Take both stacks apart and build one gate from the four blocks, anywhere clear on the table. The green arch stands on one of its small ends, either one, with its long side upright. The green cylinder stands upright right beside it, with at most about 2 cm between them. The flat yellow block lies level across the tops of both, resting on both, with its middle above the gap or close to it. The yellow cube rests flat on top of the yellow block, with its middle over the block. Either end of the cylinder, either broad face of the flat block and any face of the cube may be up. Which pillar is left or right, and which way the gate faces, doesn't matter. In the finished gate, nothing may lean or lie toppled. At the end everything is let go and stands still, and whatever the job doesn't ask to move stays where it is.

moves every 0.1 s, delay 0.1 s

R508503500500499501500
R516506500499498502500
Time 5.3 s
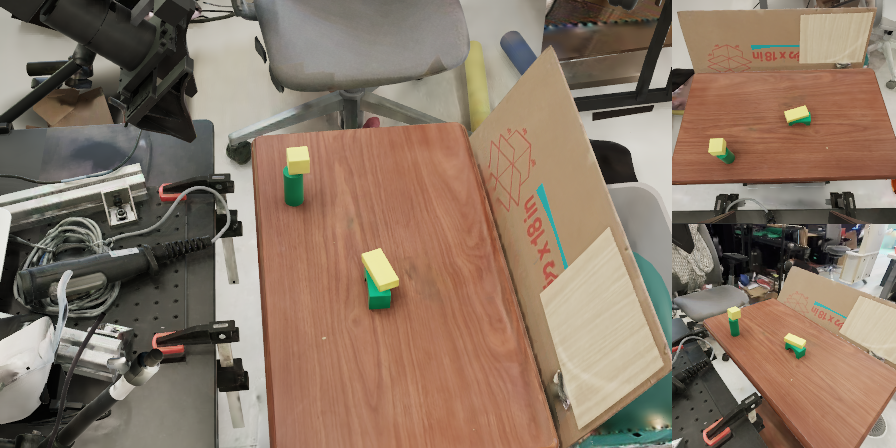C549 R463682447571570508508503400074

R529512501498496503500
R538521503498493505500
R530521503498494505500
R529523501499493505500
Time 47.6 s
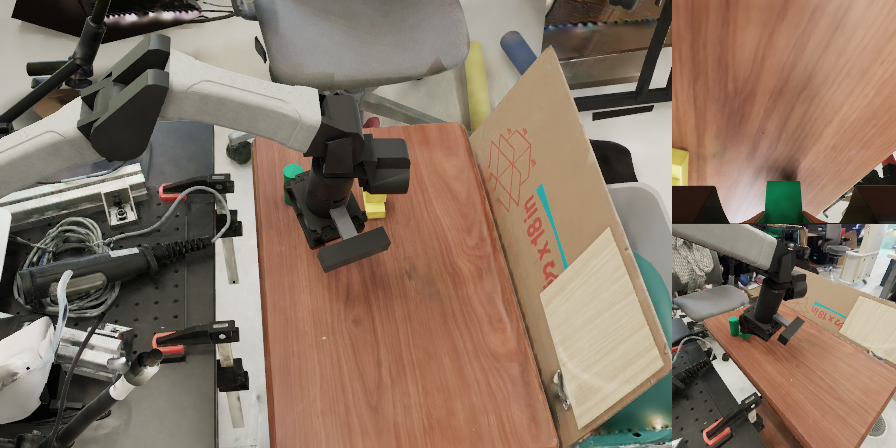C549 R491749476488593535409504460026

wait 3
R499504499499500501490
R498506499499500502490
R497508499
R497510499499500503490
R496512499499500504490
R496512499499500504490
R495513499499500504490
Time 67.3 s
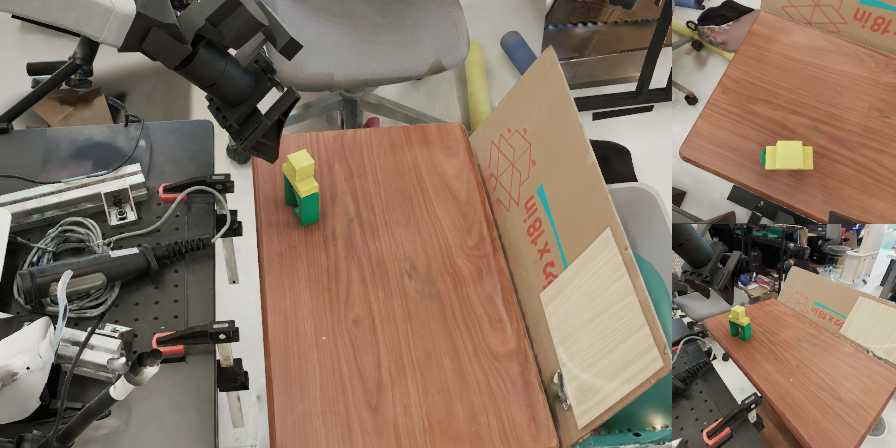C549 R479720476552581527547499412075

R491489496502500494500
R494487497502500494500
R496487498502500494500
R499487499502500494500
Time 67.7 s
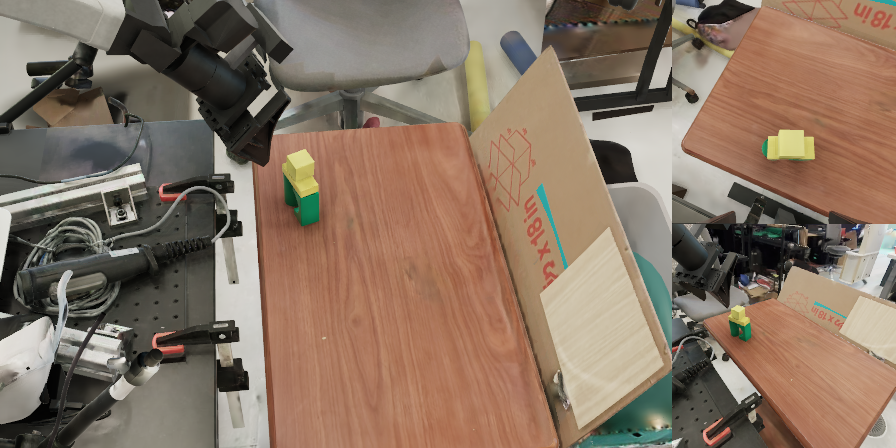C549 R476720475552581527547498412075

R499489500502500494500
R499490500502500494500
R500490500502500494500
R500489499502500494500
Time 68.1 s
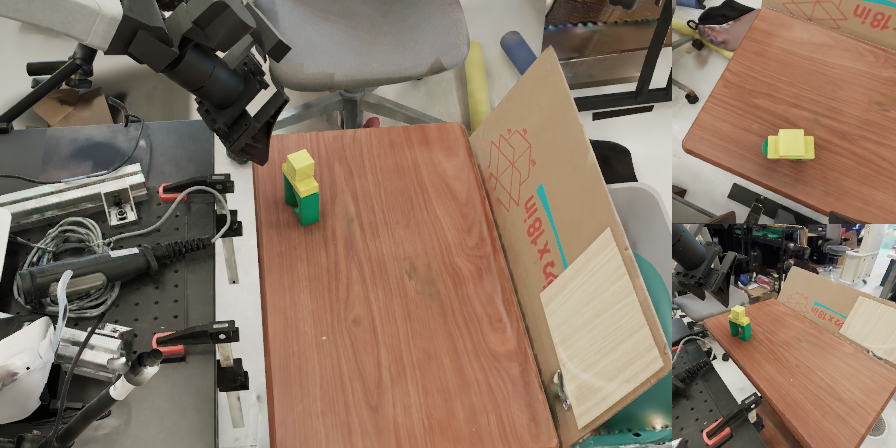C549 R476720475553580527547498412075

R502489500502500495500
R503492501501500496500
R502497500
R499502499
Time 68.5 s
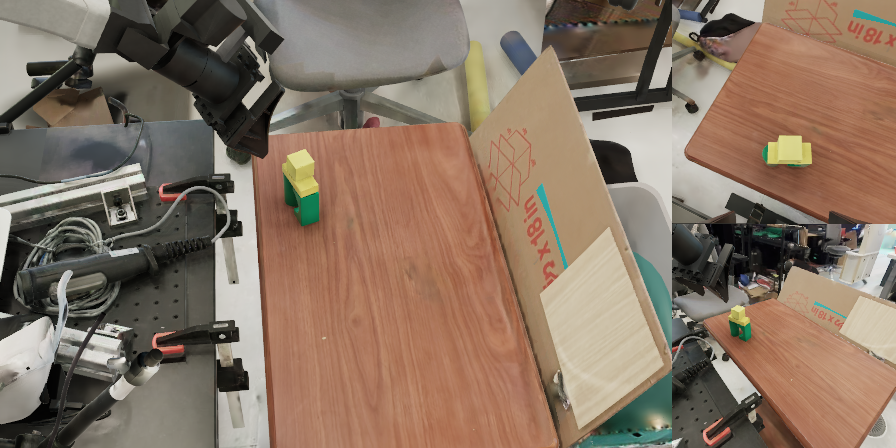C549 R477716475557577529547497412075

R498503499
R498503499
hold
hold
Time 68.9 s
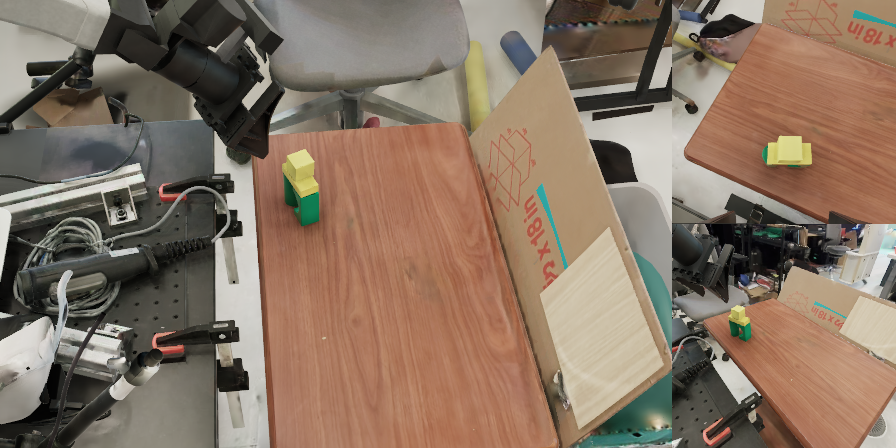C549 R476717475557577528547497412075

hold
hold
hold
hold
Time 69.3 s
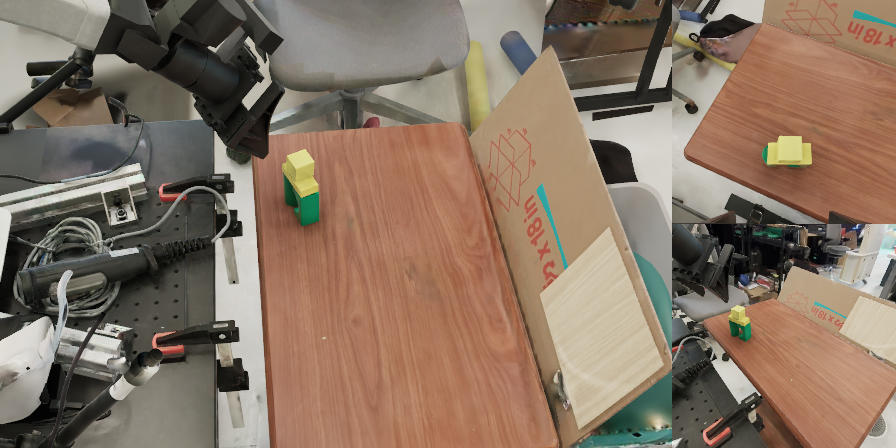C549 R476717475557577528547497412075

hold
hold
hold
hold
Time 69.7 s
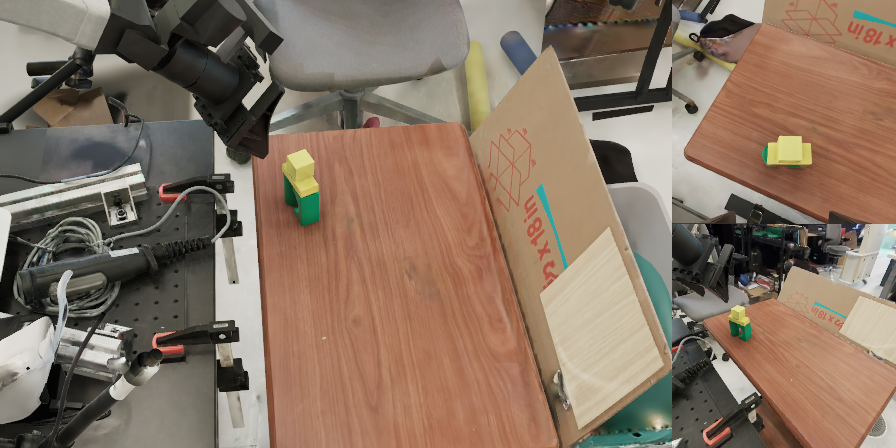C549 R476717475557577528547497412075

hold
hold
hold
hold
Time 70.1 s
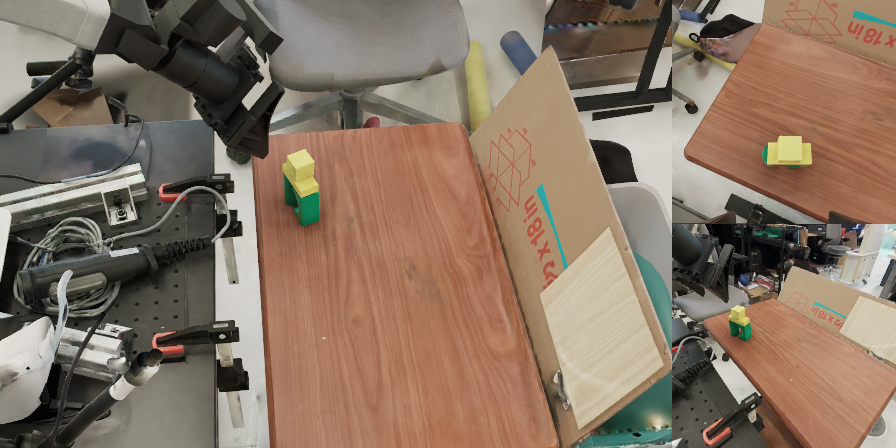C549 R476717475557577528547497412075

done
